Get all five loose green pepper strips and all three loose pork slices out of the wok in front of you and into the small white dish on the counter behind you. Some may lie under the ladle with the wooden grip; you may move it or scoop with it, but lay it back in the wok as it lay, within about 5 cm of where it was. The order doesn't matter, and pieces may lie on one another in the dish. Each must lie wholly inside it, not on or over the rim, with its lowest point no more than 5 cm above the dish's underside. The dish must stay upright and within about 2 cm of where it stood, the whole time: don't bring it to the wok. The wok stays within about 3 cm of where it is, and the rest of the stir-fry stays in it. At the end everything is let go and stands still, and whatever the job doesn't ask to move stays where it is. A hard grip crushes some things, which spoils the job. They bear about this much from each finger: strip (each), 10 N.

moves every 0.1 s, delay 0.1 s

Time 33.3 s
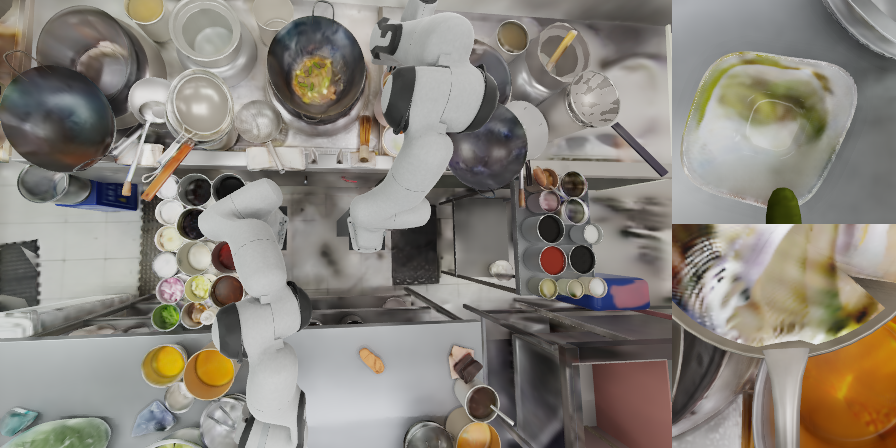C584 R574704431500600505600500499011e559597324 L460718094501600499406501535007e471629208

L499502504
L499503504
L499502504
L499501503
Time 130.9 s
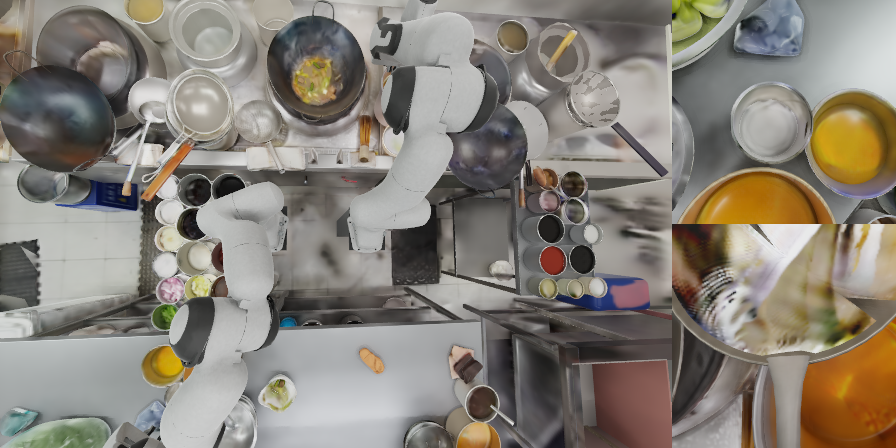C584 R574704431500600505600500499011e559597324 L370680108476597495432487572026e452619209

L380438633495528496500e471448540
L422460603496520495500e480459534
L400454654494529493500e472451547
L438473616494521493500e481461539
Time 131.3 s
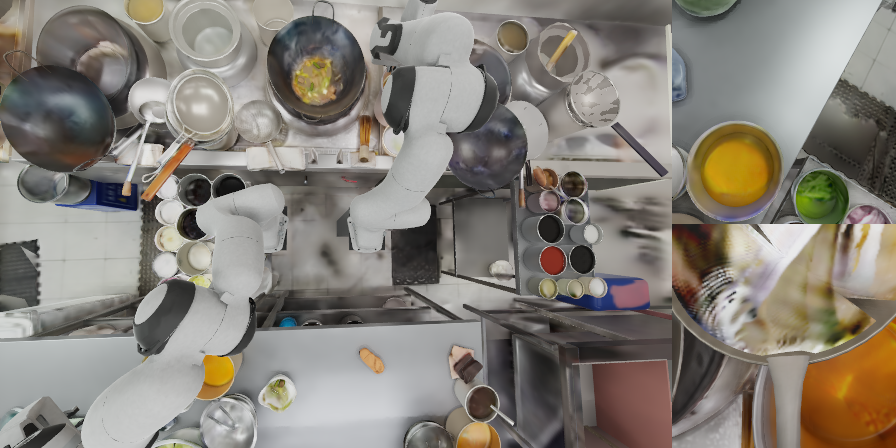C584 R574704431500600505600500499011e559597324 L338663137473596498451488586026e444610215

L426473666492529490500e474455553
L457488622493520490500e482465543
L453493669490527488500e477461556
L476502621491519489500e485470546
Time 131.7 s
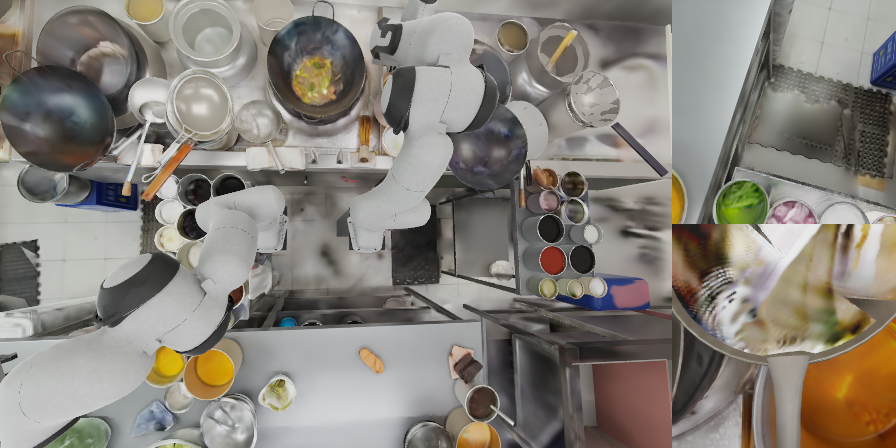C584 R574704431500600505600500499011e559597324 L310651184476597501478494597026e436600226

L480512662489526487500e481467558
L495516613490518488500e487475547
L503528645488523486500e485473558
L510527598489516488500e490480546
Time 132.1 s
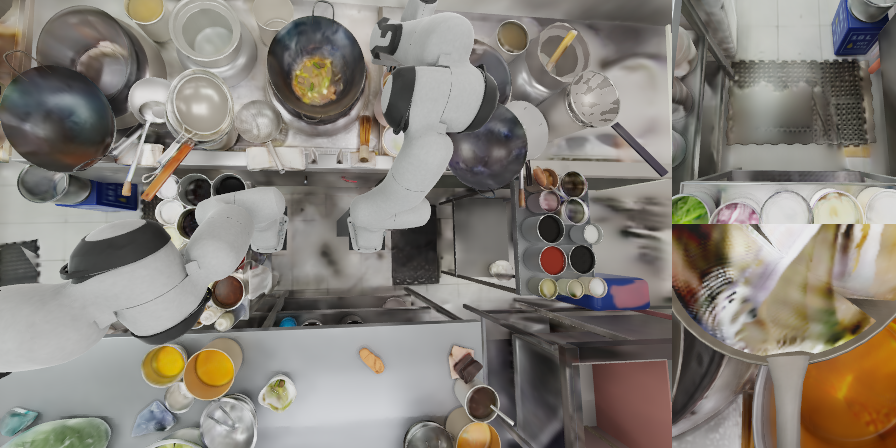C584 R574704431500600505600500499011e559597324 L301650228483599500503501600026e430593238

L520538623487520486500e488480555
L531548630484522484500e488481561
L529544598487517487500e492485549
L535548591485515487500e492487551
